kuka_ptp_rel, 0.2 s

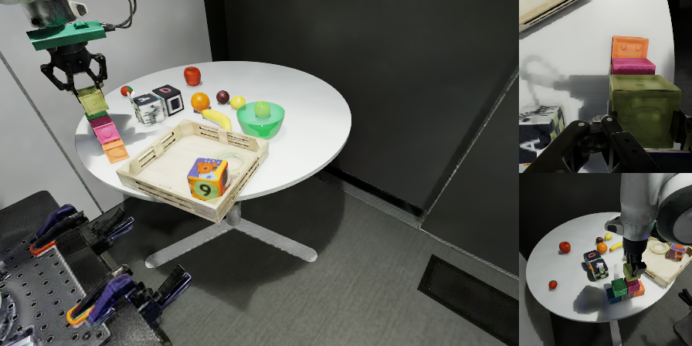R joints 5 12 35 -133 -13 143 -28, 396 337 179, 1 0 -100, -98 19 -1, 48. Camera 206 -426 480, 55 50 -67, 66 -75 -2

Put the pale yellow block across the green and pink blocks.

PTP_REL {A1 0.74, A2 1.26, A3 -0.07, A4 0.40, A5 -1.27, A6 0.70, A7 1.20}
GRIP(8.2)
